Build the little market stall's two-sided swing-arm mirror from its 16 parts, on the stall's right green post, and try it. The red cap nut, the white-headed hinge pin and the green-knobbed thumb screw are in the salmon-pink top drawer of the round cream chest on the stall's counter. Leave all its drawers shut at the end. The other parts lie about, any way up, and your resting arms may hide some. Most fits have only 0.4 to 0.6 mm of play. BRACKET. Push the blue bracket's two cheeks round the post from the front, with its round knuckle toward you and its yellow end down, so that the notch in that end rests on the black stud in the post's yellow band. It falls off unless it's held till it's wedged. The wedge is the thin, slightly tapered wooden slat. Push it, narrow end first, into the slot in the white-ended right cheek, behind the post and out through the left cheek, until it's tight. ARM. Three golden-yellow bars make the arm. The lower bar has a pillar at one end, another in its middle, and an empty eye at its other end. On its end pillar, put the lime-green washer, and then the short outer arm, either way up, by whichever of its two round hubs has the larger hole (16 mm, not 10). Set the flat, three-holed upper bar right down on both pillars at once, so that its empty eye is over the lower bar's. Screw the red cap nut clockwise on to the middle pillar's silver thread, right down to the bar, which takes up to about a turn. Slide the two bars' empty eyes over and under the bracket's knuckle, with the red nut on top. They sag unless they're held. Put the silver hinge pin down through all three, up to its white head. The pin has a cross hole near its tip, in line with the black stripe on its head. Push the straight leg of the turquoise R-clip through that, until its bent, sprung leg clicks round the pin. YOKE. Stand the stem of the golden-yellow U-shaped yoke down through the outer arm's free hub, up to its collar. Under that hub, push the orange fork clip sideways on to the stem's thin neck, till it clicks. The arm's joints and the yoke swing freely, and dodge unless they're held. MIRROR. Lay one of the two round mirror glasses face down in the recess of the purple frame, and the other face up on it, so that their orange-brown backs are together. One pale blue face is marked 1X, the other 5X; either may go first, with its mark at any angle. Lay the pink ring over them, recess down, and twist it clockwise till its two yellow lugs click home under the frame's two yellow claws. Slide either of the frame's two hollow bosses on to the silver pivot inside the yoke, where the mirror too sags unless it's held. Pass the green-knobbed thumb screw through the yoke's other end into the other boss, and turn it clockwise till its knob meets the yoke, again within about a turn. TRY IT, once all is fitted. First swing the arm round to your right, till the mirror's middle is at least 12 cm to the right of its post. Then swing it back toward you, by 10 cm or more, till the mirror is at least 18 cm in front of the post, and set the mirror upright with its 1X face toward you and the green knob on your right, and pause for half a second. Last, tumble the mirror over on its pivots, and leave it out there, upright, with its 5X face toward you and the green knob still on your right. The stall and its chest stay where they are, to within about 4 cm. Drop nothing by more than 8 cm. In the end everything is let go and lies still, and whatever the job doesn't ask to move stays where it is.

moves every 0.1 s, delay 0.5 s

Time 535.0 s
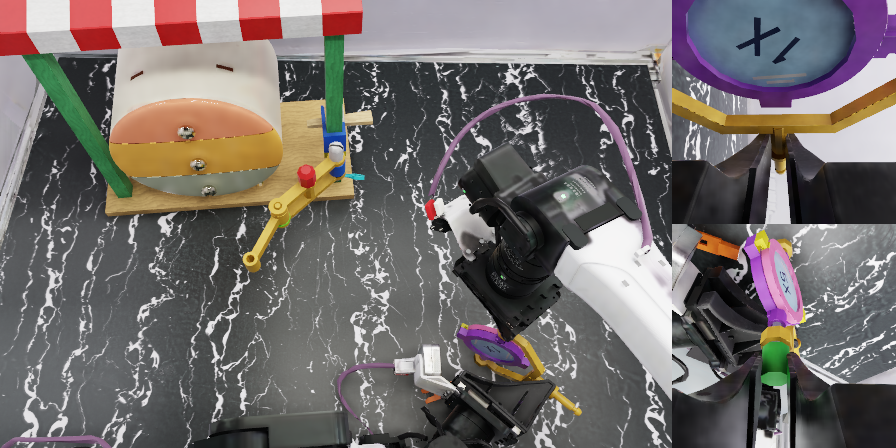C564 R554674304497600502584502554018 L568694292566499575499400500011

R502500502499544499490
R503500502499544499490
R503500501499544499490
R503500500500544499490
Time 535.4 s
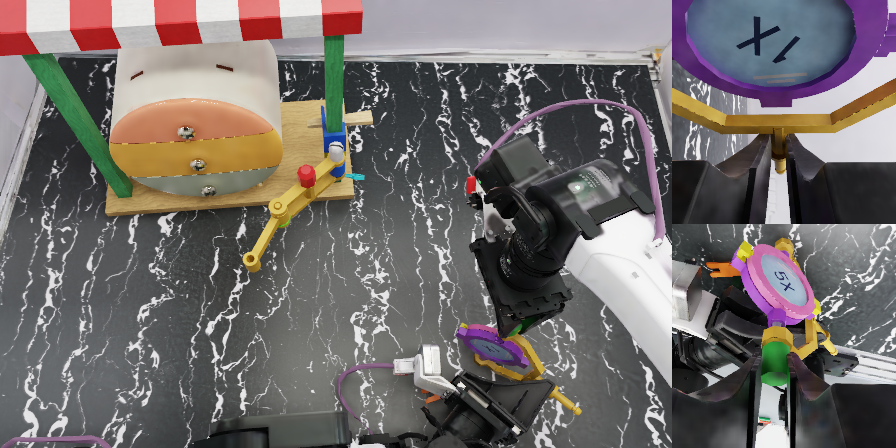C564 R554673304498600502599502516018 L568694292566499575499400500011

R503500500500544499490
R503500500500545499490
R503500500500544499490
R503500500500544499490
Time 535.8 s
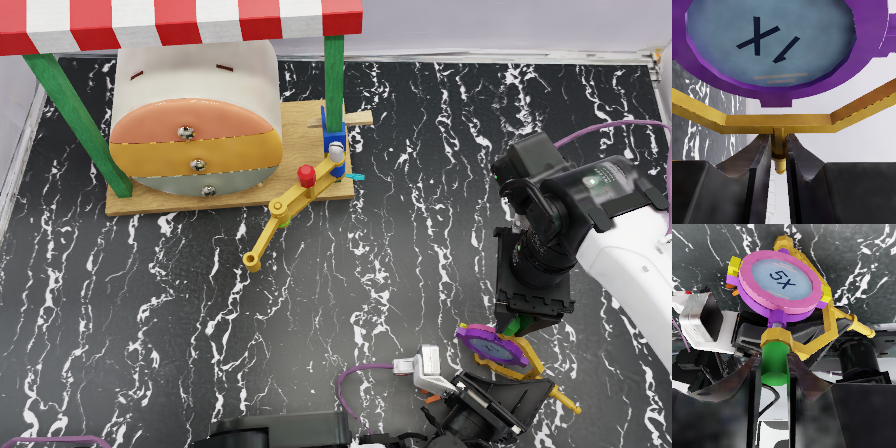C564 R555674304499600500597501476018 L568693292566499575499400500011

R503500500500544499490
R503500500500545499490
R503500501500546499490
R500500500500500500490
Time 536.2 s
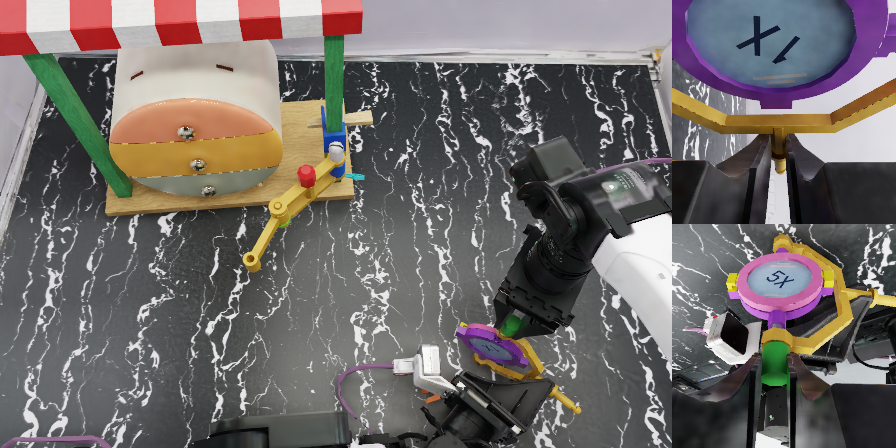C564 R555674304499600500579501439018 L568693292566499575499400500011

R500500500500500500490
R499500500500495500490
hold
hold
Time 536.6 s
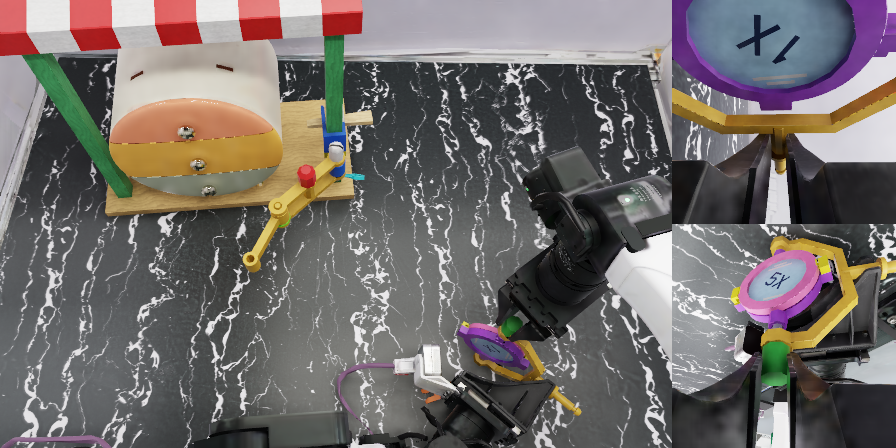C564 R556674303501600501552500415018 L568694291567499575499400500011

R501500500499499500514
R501500501499499500514
R501500500499498500513
R501500500
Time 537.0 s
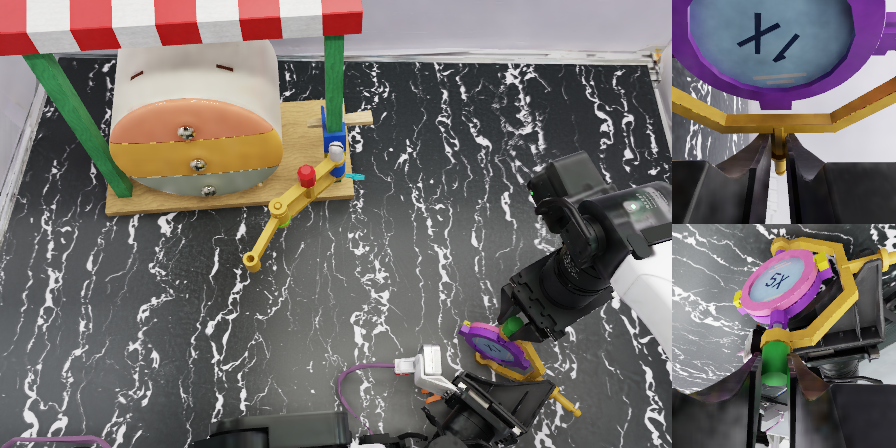C564 R556674303501600501550501414018 L568694292566499575500400500011

R498497499
R495494497
R491488494
R488483491
R487480489500499499500
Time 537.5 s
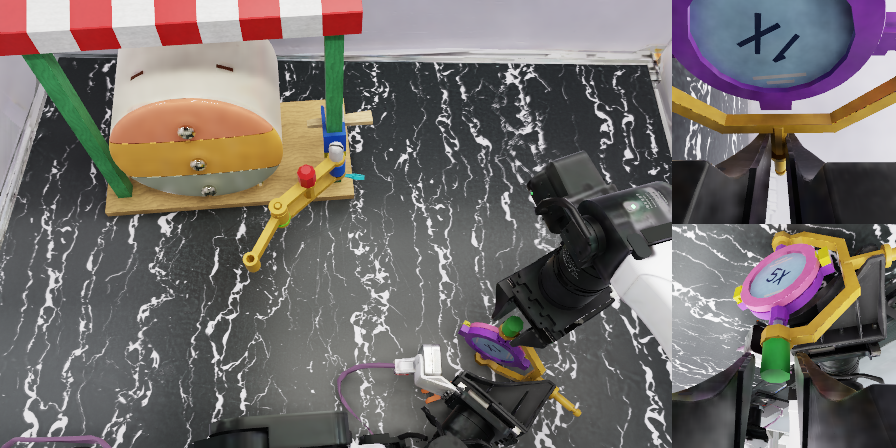C564 R556674303499600501551501414031 L568694292566499575499400500011

R488479488500499500500
R499480493502491502500
R509481497504483504500
R518479502509472506500 L500491500
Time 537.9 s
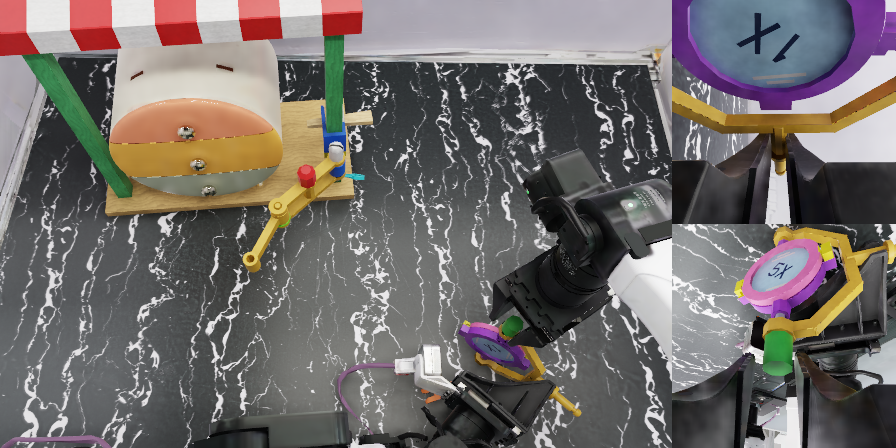C564 R553672302499600501554502416031 L568694292566499575499400500011

R523475505513464508500 L500482499500501501490
R524471507518456507500 L497472501501500502490
R523470508521451507500 L495461503
R522475509524449504500 L478454508507501506490
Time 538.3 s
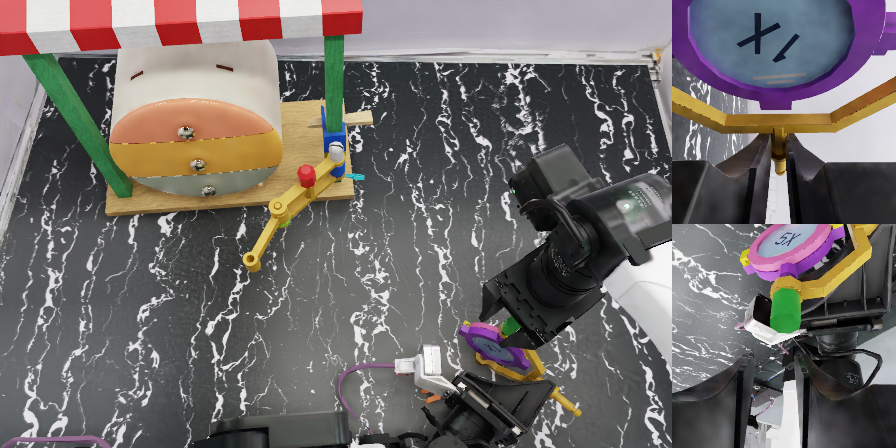C564 R550667301497600503560504420031 L568694292566499575499400500011

R522480509526448502500 L460457513512502512491
R521488511529448499500 L443469520518502519490
R521493514532448497500 L437476525521502522490
R521499516533450493500 L436478523523503523490
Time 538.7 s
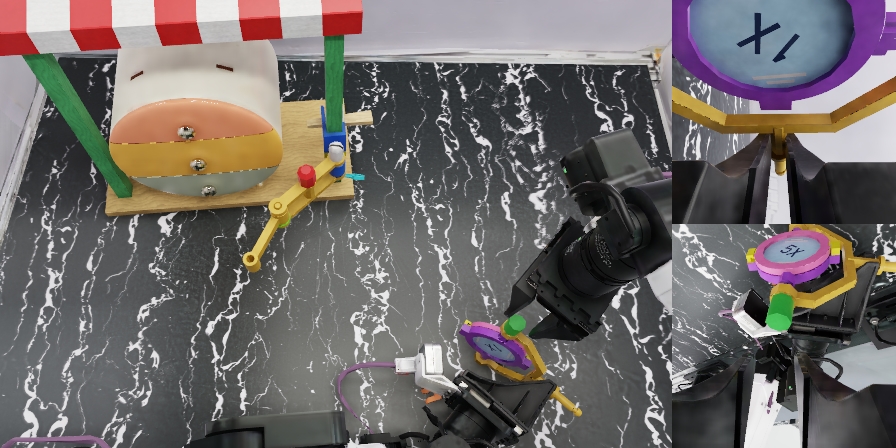C564 R558660303488599512582517445031 L569691292566501575501400500011

R521503517533451491500 L438475518524505522490
R520503520535452488500 L439471515526507521490
R520502522536453487500 L440470515527507521490
R512499520528465490500 L439473515528507522490
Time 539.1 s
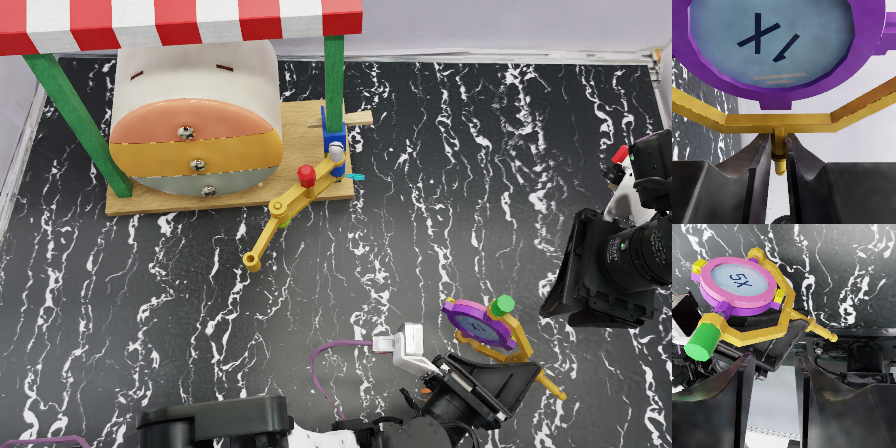C564 R566656304478594526596525491031 L555680297566500575512401489011

R505496518520477494500 L439477514528507523490
R499495516513486497500 L440481513527507526490
R498497512508492500500 L441486512527507527490
R497499509506495501500 L442490510527507529490
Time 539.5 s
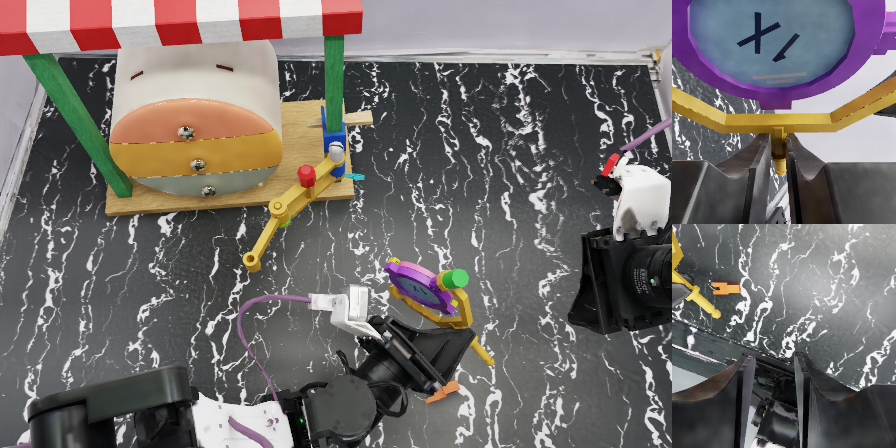C564 R572658305473589538594515532031 L538674304567499574530409472011

R497499508505497501500 L442495509526508530490
R498499507504499501500 L443499508525508531490
R499498505503500501500 L444500508525508531490
R499498502 L446502507524508531490
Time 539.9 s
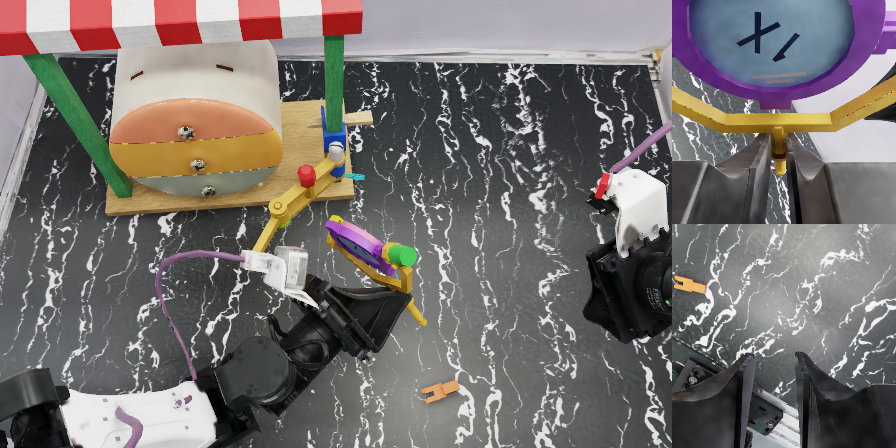C564 R575658307470584545584501554031 L516662314568491573545427449011

L448504506524509532490
L453507504521509530490
L457507504521510528490
L477512498515511520490
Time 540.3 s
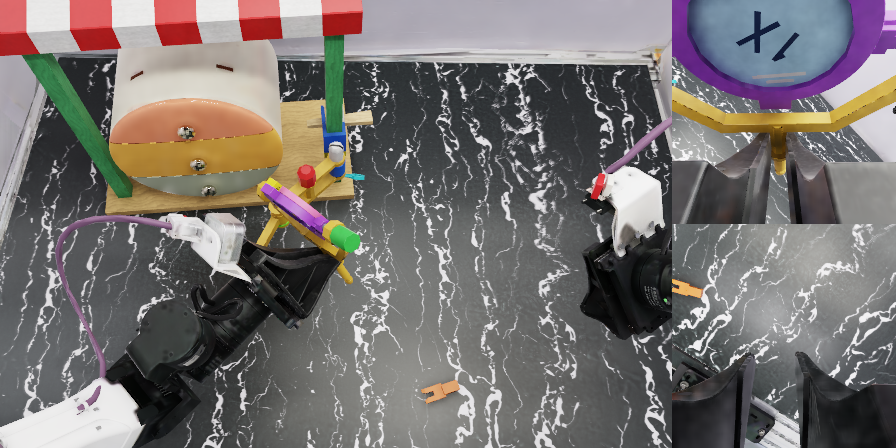C564 R575658309468582547583499556031 L498655321569487571558451435011

L492516495511511513490
L505513492507510508490
L507511492505507505491
L504507493504504503491
